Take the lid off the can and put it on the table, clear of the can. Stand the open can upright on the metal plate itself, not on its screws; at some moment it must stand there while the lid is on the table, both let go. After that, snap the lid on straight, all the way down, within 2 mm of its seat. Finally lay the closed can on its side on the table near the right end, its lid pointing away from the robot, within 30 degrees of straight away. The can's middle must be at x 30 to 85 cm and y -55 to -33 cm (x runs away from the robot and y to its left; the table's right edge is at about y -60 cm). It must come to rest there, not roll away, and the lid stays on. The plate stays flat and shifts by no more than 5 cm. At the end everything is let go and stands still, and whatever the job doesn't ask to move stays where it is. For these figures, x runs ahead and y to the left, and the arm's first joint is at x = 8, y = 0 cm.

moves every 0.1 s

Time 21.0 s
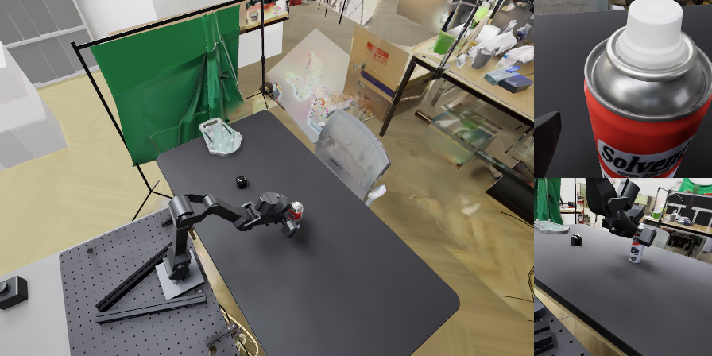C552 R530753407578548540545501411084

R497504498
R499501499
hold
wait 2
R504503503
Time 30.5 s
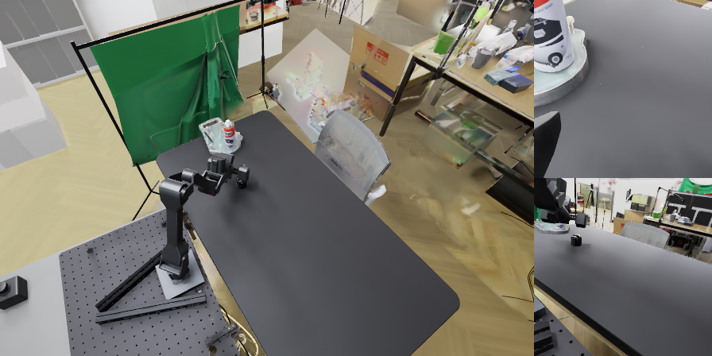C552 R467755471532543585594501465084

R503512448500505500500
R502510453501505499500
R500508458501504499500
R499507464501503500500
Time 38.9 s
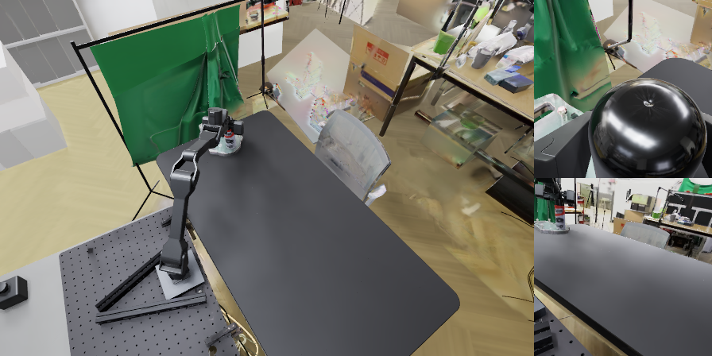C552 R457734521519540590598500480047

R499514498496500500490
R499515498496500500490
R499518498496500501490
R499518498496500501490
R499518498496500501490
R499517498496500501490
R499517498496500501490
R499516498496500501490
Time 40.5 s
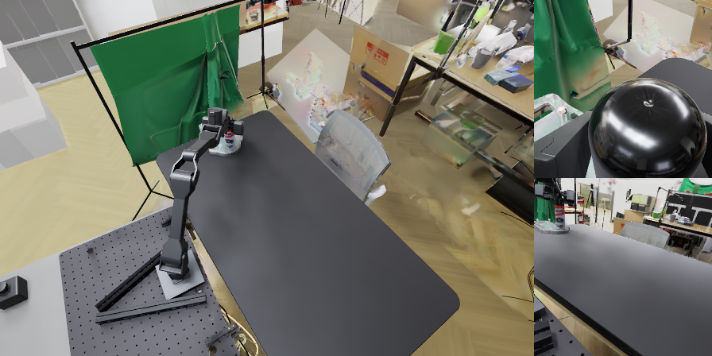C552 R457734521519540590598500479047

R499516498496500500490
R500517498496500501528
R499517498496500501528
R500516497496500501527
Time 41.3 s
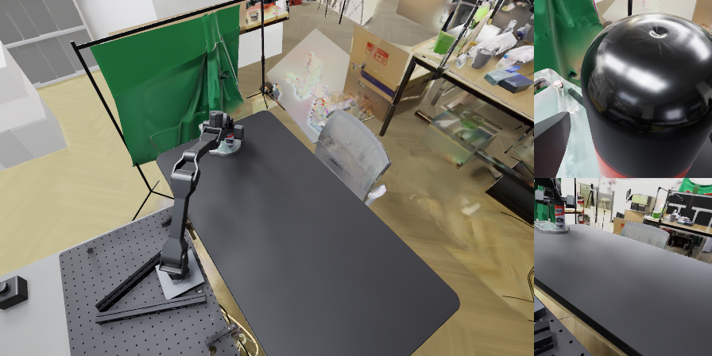C552 R457741520518547587598500479074

hold
hold
R500503501507500499500
R500508501512500498500
R500509501512500498500
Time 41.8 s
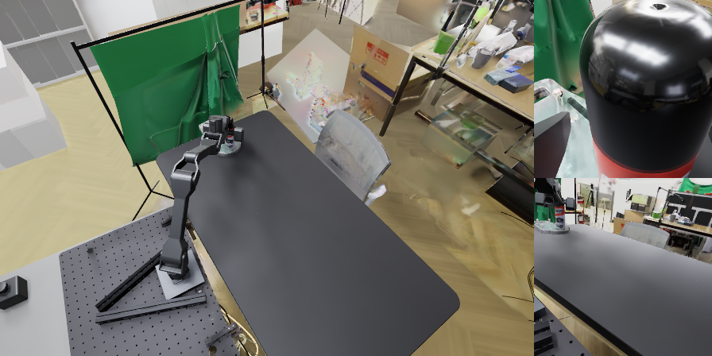C552 R457743520519537591598500479074

R500507500511500498506
R500506500510499498506
R500506500510500498505
R500505501509500498500
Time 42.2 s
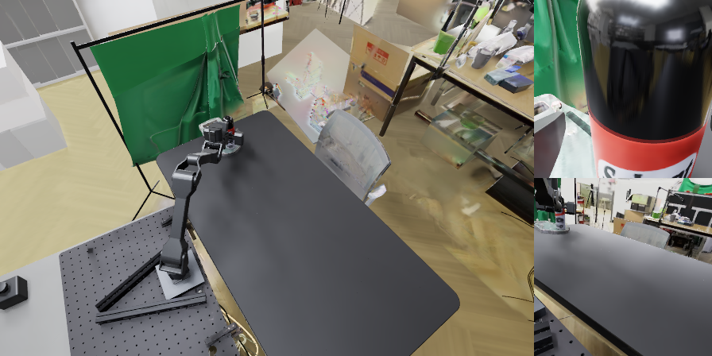C552 R457745521520523595598500480079

R500505501508500499500
R500506500507500499500
R500505500506500499500
R500505500506500499500
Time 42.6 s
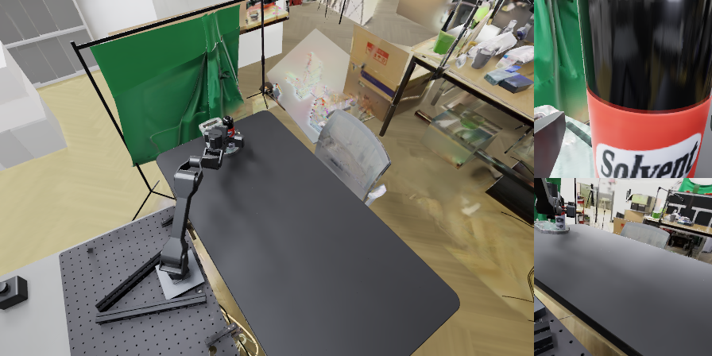C552 R457747521520513597598500480079

R500504500507500499500
R500504500506500499500
R500504500505500499506
R500504500506500499506
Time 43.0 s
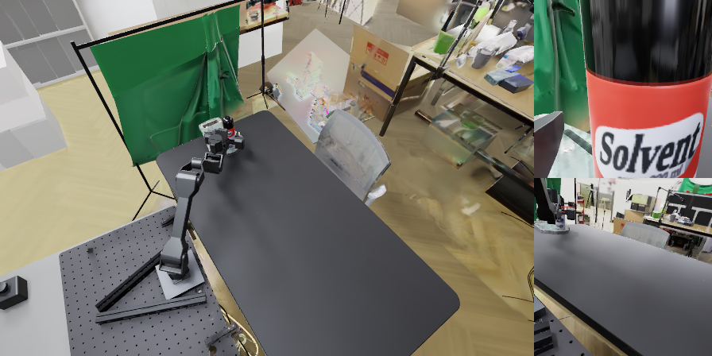C552 R457748521520505598598501480083

R500505500507500498500
R500504500507500498500
R500504500506500499500
R501504501505500499500
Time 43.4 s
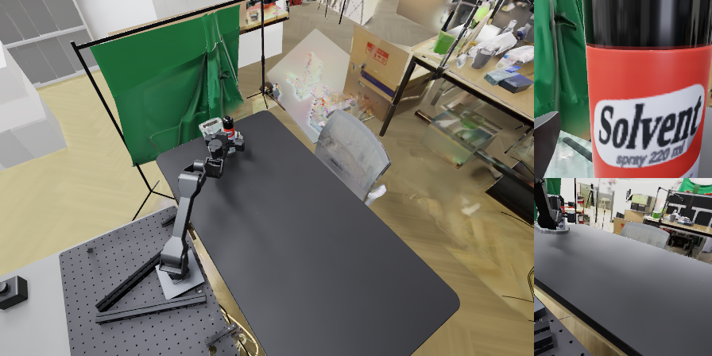C552 R457750521520496598598501480085

R501502501503500499500
R499500500
hold
hold
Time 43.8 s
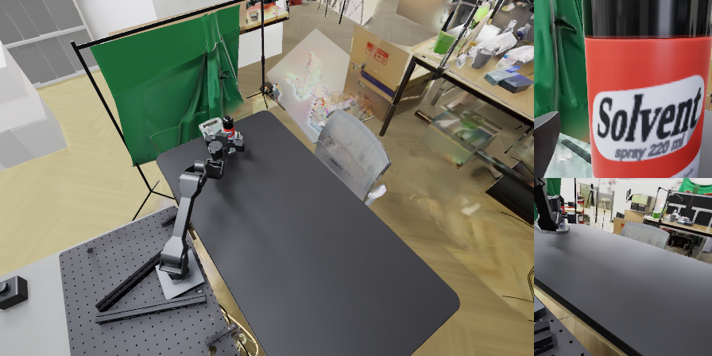C552 R457750521520494598598500480085

hold
R501501500500500500460
R499500500500500500460
R500500500500500500460
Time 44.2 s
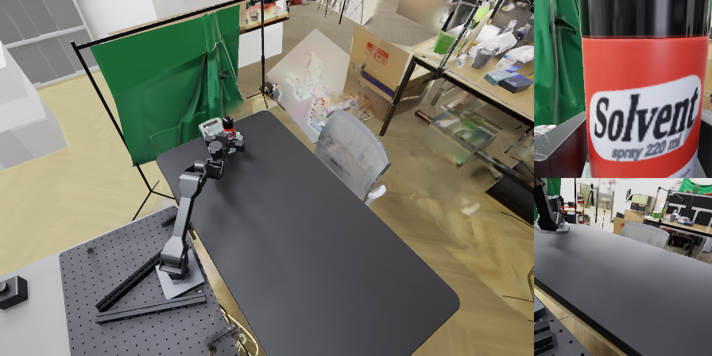C552 R457750521520494598598500480050

R499501500500500500460
R500499500500500500460
R501500500500500500460
R500500500500500500460
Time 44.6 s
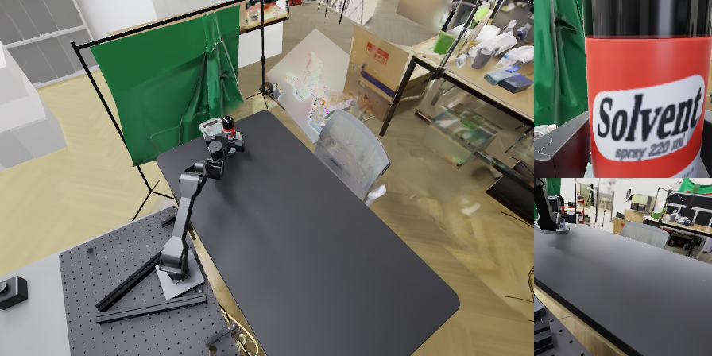C552 R457750521520494598598500480049

R501480498
R501462496
R507456483496503505490
R513460470492506509490
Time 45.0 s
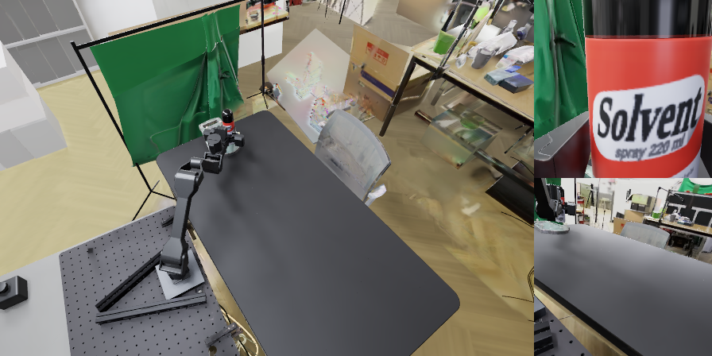C552 R458738517522499597597503478049

R516469461488508511490
R519470458488509511490
R518469457488509511490
R518469457488509511490
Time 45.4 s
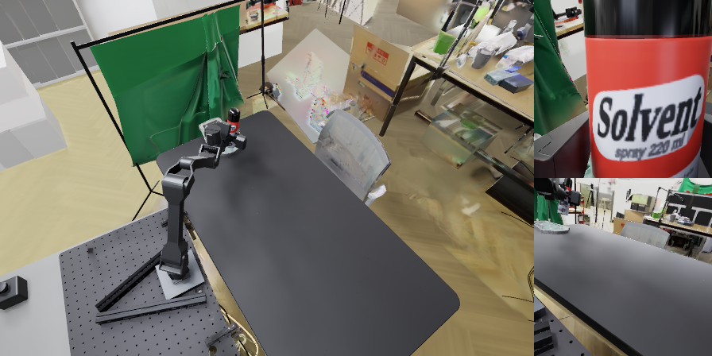C552 R465725501533520592592512464049

R517469458488508511490
R516470458489508511490
R517468457489509511490
R517468457489509511490
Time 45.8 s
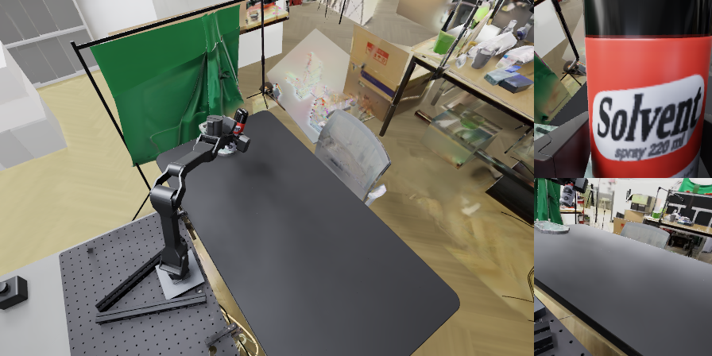C552 R472713484539540583585519450049

R510480475493505507490
R503492492498501502490
hold
hold
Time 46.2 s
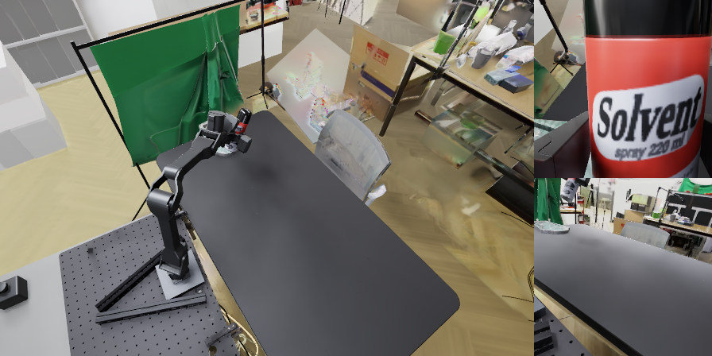C552 R474710480540545580582520447049

hold
hold
R504500498500501500490
R515504495497503499490
R532510490494505499490
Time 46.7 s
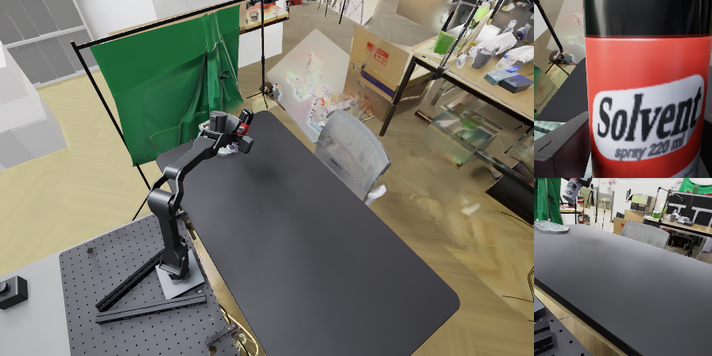C552 R478711478542547578581519445049

R548516483491507498490
R561521474488509498490
R570525465486510499490
R579529453484511500490
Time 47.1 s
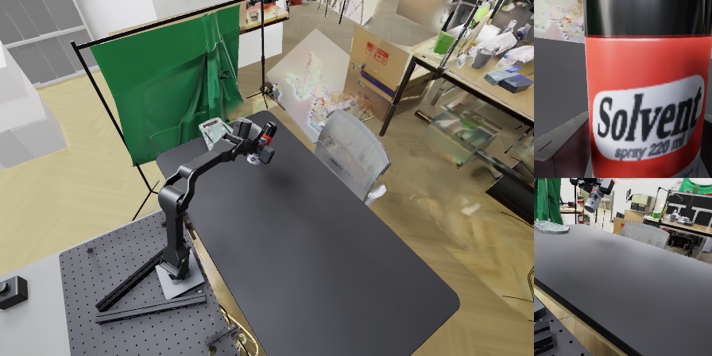C552 R503720466552558563574507433049

R583533440482512502490
R584536427481513504490
R581537414481513506490
R575538401481513508490
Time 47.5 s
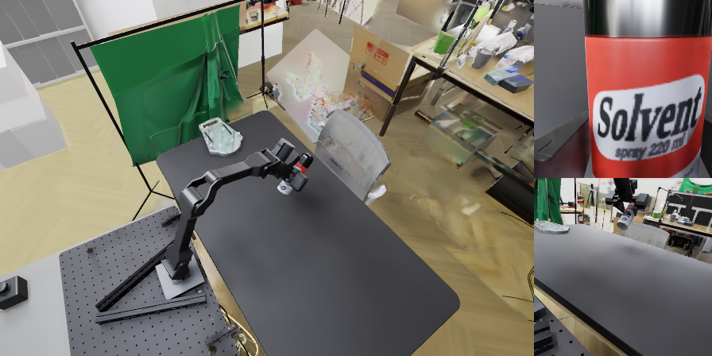C552 R535734434555575536561493421049

R565538391482513510490
R553539383484513513490
R540537378487512515490
R526536376489512516490
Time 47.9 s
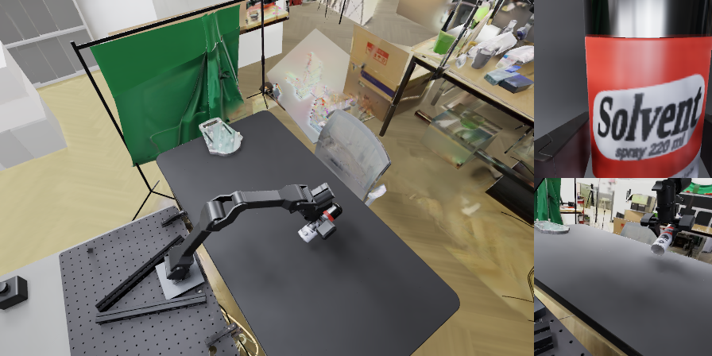C552 R554750386543590510548487413049

R512534378492511516490
R500532383495510516490
R489529390497510516490
R480526400499509515490
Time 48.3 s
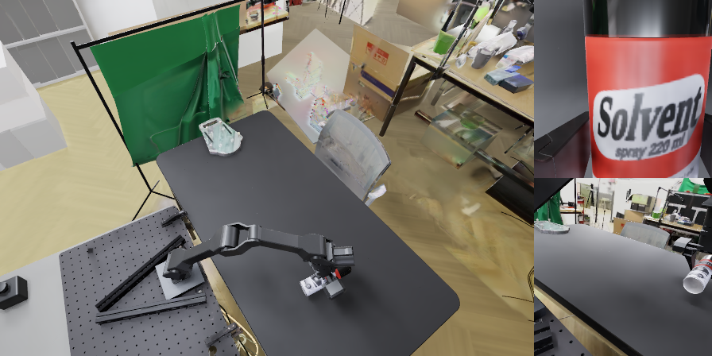C552 R552762340523597500538491408049

R475522412501508514490
R472519426502507512490
R472516439503506510490
R475512452503505507490
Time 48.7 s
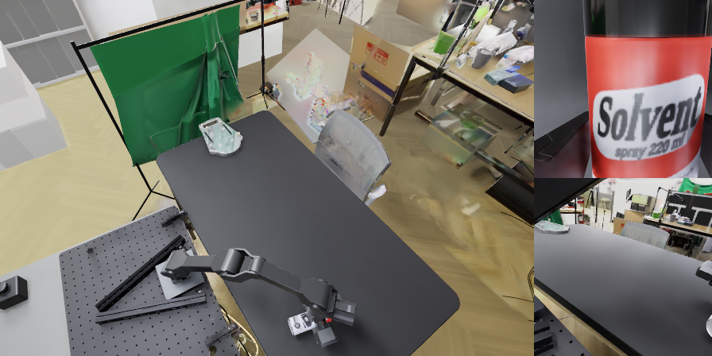C552 R541769312508600502529500404049

R481508466502504505490
R489505481501502503490
R496503494
hold
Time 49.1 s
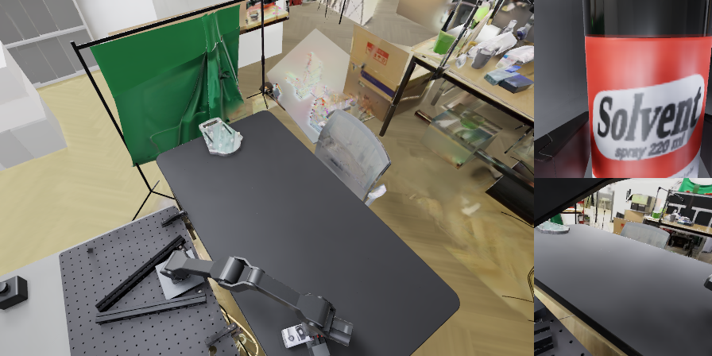C552 R537771305504600503527502404049

hold
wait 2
R500502501
R500503500
R500504500
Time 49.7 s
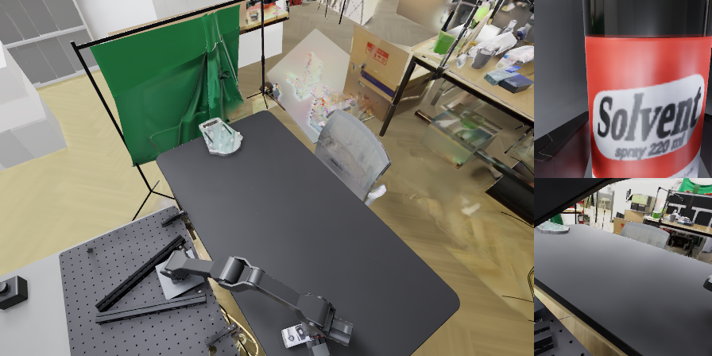C552 R537771305504600503527502404049

R499505500
R499504500
R500503500
R500504499
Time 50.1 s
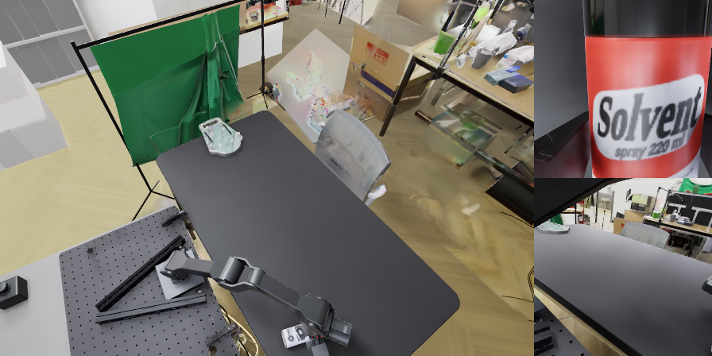C552 R536773305504600504527502404049

R500505500
R499505500
R499503500
R500500500
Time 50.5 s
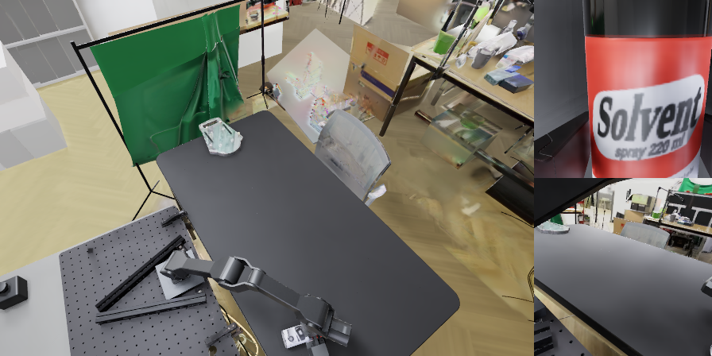C552 R537774305505600503527502404049

R500500500
hold
hold
hold
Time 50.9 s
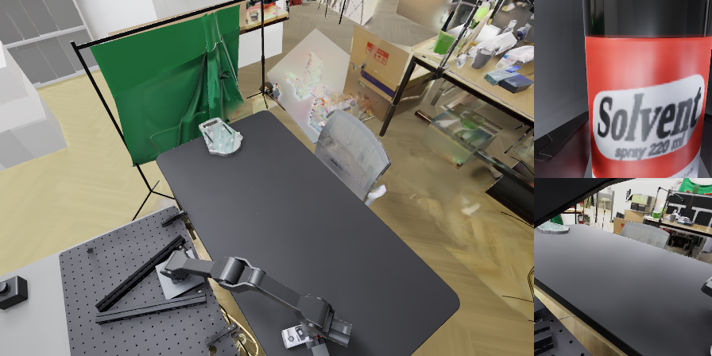C552 R537774305504600504527502404049

R500501500500500500522
R500501500500500500522
R500501500500500500521
hold
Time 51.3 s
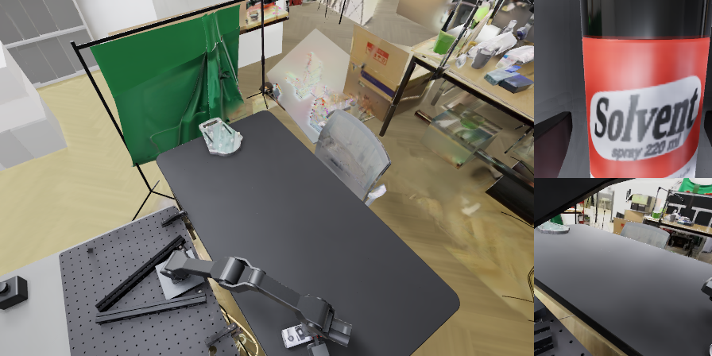C552 R537774305505600503527502404071

hold
hold
hold
hold
R499486500500500500514
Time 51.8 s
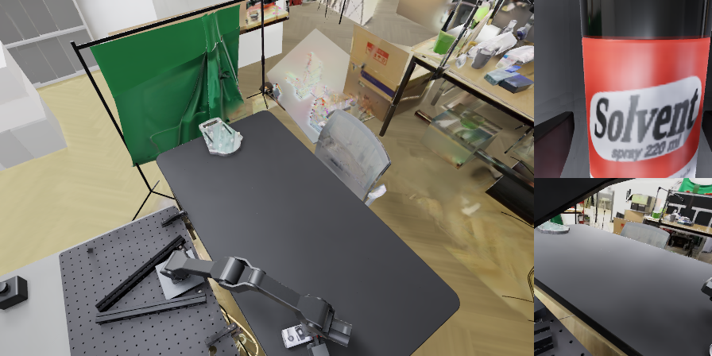C552 R537773305505600503527502404073

R499473500500500500514
R497461499501500496509
R495457498502500493500
R493454498503500492500
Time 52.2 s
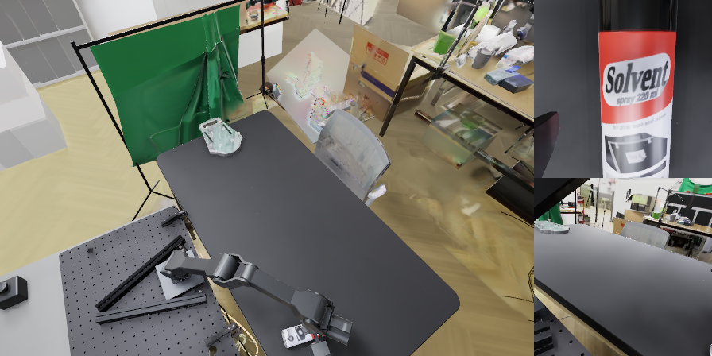C552 R536758304510599505527502404086

R491453497503500492500
R494471498501500494500
R498490499
hold
